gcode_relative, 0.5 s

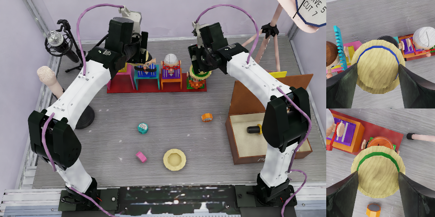R 450 -111 176, 64 21 -74, 31 -95 0, 57. L 454 127 263, 81 -18 -56, -22 -97 -1, 56. Camera -167 13 957, 49 3 -87, -2 -100 -4

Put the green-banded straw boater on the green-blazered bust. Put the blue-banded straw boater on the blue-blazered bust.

T1 G91 G1 X15.9 Y1.4 Z-10.5 A-0.5 B-0.4 C-0.2 S15.6
T2 G91 G1 X17.6 Y-6.9 Z-5.5 A0.7 B0.8 C-2.1 S16.0
